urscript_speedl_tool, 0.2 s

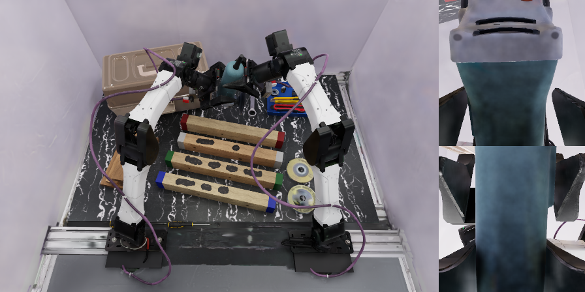R 17 636 625, -82 55 15, 0 25 -97, 55. L 32 703 642, 74 65 17, 0 -25 97, 91. Camera 947, -1 86 51, 100 2 0

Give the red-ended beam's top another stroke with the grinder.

speedl(in_tool([0.000, 0.000, 0.000, 0.00, 0.00, 0.00]), a=5) # right
rq_move(215) # right
speedl(in_tool([0.000, 0.000, 0.000, 0.00, 0.00, 0.00]), a=5) # left
rq_move(112) # left
